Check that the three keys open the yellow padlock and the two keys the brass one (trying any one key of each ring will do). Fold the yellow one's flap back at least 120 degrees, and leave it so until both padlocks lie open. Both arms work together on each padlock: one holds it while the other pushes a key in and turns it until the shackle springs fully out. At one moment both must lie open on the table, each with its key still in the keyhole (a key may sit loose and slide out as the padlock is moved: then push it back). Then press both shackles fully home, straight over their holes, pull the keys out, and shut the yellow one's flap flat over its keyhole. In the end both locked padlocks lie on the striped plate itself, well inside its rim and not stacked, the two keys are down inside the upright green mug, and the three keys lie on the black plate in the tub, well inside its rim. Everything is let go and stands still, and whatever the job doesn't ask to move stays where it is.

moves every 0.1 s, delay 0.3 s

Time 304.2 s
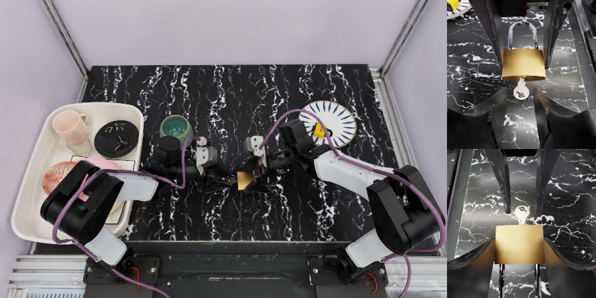C560 R507713348410544496498506600057 L501712349598519500500496400035

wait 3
L500502498
L501504498
L501504498
L501503498
L499502499
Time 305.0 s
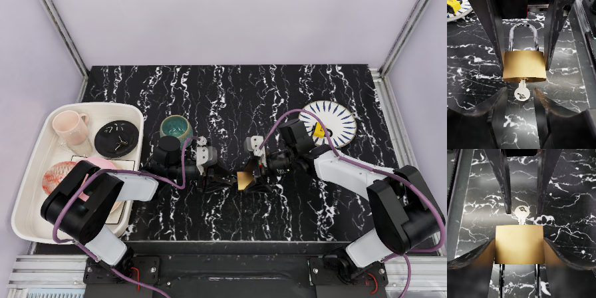C560 R507713348410544496498507600057 L501712349598518500500497400035

L499501499
L499501499
L499501499
L499501499
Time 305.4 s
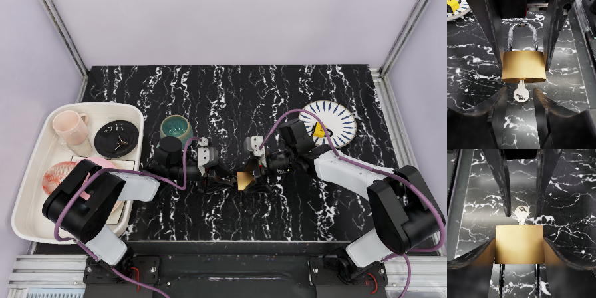C560 R507713348410544496498507600057 L501712349598518500500496400035

L499502498
L499502498
L499502498
L499502498
L499502498
L499502498
L499502498
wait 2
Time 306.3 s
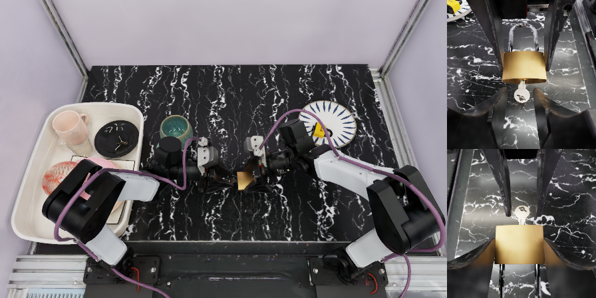C560 R507713348410544496498507600057 L501712349598518500501497400035

hold
hold
L500499500500500500466
L500499500500500500466
